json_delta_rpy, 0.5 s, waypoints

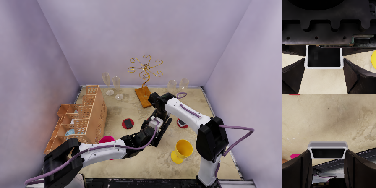R 283 -87 114, 0 1 -100, -60 -80 -1, 67. L 261 -71 111, 68 -52 -52, -61 -80 -1, 71. Camera -54 9 814, 67 -1 -74, -1 -100 0

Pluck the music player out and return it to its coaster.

{"right": {"position": {"x": 1.5, "y": 0.2, "z": 24.8}, "rotation": {"roll": 0.0, "pitch": 0.0, "yaw": -0.1}, "grip": 0.64}, "left": {"position": {"x": 0.6, "y": -0.2, "z": 0.7}, "rotation": {"roll": -0.1, "pitch": -0.2, "yaw": 0.1}, "grip": 0.69}}
